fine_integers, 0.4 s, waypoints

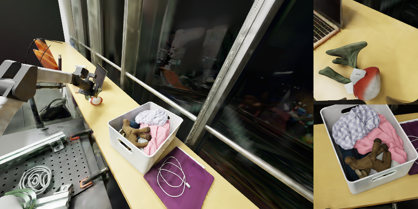R 403 465 99, 53 56 -64, 73 -68 1, 72. Camera 300 -398 566, 59 65 -49, 80 -56 21
40338,46534,9885,-23554,-10332,-11137,7241

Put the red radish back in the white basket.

43581,49596,3187,-22999,-9621,-12287,7400
